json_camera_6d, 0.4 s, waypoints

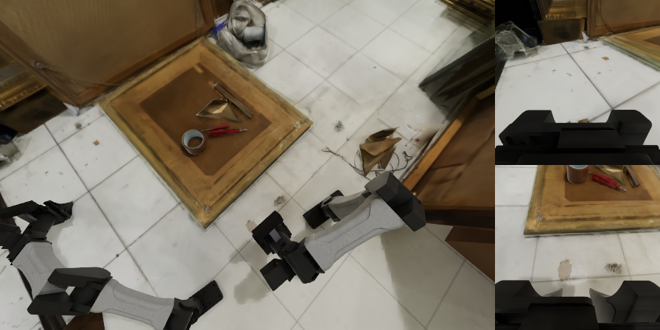R 77 244 652, -40 -22 89, 77 -61 20, 54. L -757 173 748, -28 -62 73, 95 -30 12, 35. Camera 780, 1 -33 -94
{"right": {"position": [0.077, 0.244, 0.652], "rotation": [-0.498, -0.762, -0.414, 0.768, -0.609, 0.198], "gripper": 0.054}, "left": {"position": [-0.757, 0.173, 0.748], "rotation": [-0.144, -0.729, -0.670, 0.948, -0.295, 0.117], "gripper": 0.035}}

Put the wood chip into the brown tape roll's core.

{"right": {"position": [0.077, 0.244, 0.652], "rotation": [-0.498, -0.762, -0.414, 0.768, -0.609, 0.199], "gripper": 0.054}, "left": {"position": [-0.749, 0.174, 0.752], "rotation": [-0.166, -0.740, -0.651, 0.951, -0.295, 0.092], "gripper": 0.021}}
